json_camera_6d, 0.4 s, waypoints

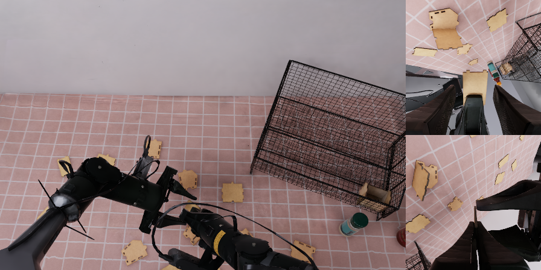R -17 172 781, -45 -19 87, -75 -46 -49, 2. L -39 161 791, 78 38 50, 40 -91 6, 50. Camera 939, 1 -47 -88
{"right": {"position": [-0.017, 0.172, 0.781], "rotation": [-0.492, 0.868, -0.062, -0.745, -0.457, -0.486], "gripper": 0.002}, "left": {"position": [-0.039, 0.161, 0.791], "rotation": [-0.481, -0.152, 0.863, 0.402, -0.914, 0.063], "gripper": 0.050}}

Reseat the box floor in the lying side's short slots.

{"right": {"position": [-0.031, 0.182, 0.796], "rotation": [-0.927, 0.318, -0.199, -0.306, -0.948, -0.086], "gripper": 0.000}, "left": {"position": [-0.100, 0.103, 0.745], "rotation": [-0.557, -0.233, 0.797, 0.275, -0.957, -0.088], "gripper": 0.051}}
